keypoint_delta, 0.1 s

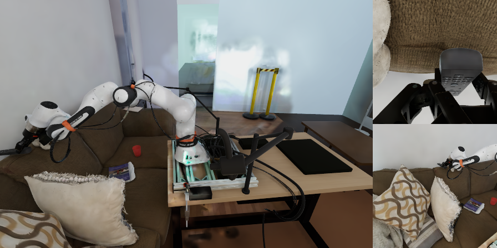R -932 563 860, -65 75 -7, 9 -2 -100, 46. Camera 992, 0 43 90, 100 0 0

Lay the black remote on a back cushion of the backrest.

R491499490507501465499503546
